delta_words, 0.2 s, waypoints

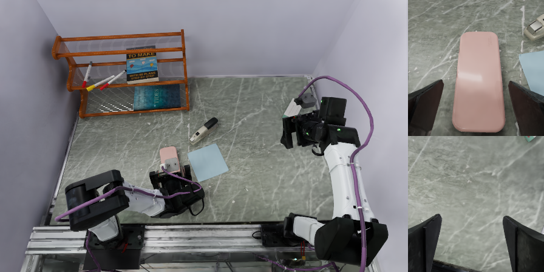R 317 744 433, -19 76 62, 96 1 28, 79. L -123 898 371, -23 24 94, 97 3 23, 91. Camera 952, 1 86 50, 100 -1 0

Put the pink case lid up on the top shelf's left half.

R right 0 tipaway 0 open 1 L right 3 down 18 near 1 tipright 1 open 1
